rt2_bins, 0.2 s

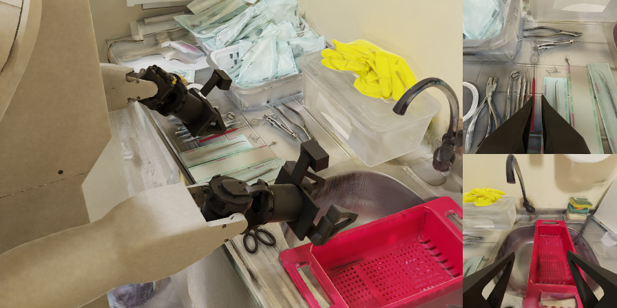R 446 -243 148, 94 2 -35, 2 -100 1, 89. L 411 140 32, 68 4 -73, 5 -100 0, 14. Camera 21 -757 813, 32 68 -66, 91 -42 0

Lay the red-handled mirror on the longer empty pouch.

0 128 128 128 128 128 128 2 130 130 127 128 128 129 215
